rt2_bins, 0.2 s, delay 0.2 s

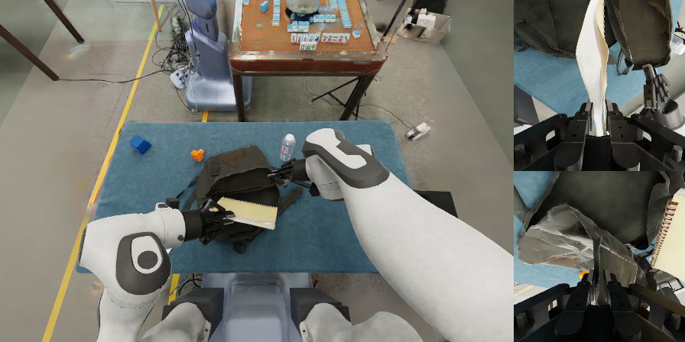R 500 -71 203, 13 73 -67, -85 43 30, 10. L 332 75 283, 26 -68 -69, 82 -22 52, 14. Camera 225 -18 890, 39 1 -92, 0 -100 -1

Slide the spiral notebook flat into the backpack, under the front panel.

0 128 128 128 128 128 128 254 129 127 121 128 128 130 255
